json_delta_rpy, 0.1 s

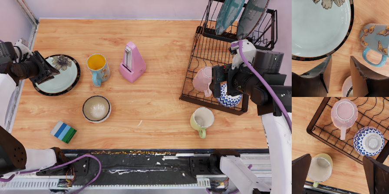R 260 -293 237, 67 16 -73, 25 -97 2, 85. L 353 350 135, 62 -16 -77, 35 -82 45, 30. Camera -28 -12 819, 37 -2 -93, -1 -100 2

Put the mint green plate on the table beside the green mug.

{"right": {"grip": 1.00}, "left": {"position": {"x": -10.0, "y": 8.0, "z": -4.8}, "rotation": {"roll": -3.5, "pitch": -1.1, "yaw": 6.7}}}
